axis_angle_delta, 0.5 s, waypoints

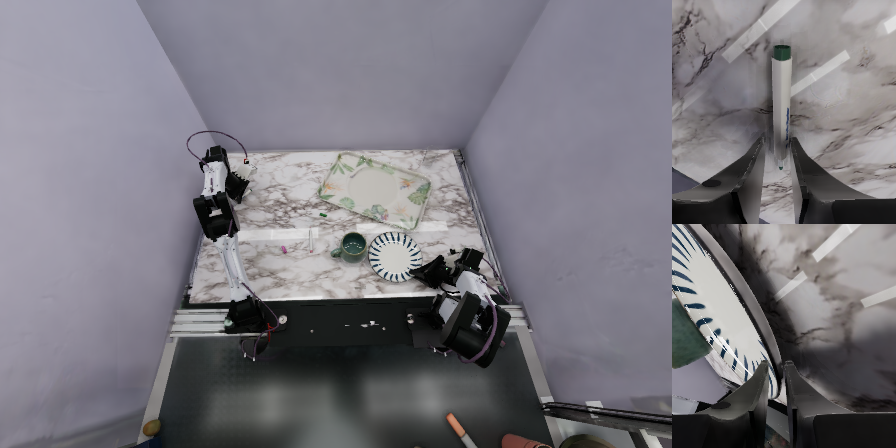R 161 -256 18, 53 46 -71, -53 -47 -71, 13. L 499 444 16, 22 -15 -96, -59 -81 -1, 23. Camera -160 42 959, 49 -1 -87, -2 -100 0

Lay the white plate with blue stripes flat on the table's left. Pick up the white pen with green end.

right position: 0.0 0.1 0.0; rotation: 0.81 -0.03 0.59 0.5; gripper: 0.0
left position: 0.1 -0.2 -0.4; rotation: -0.27 -0.63 -0.73 1.2; gripper: 0.0
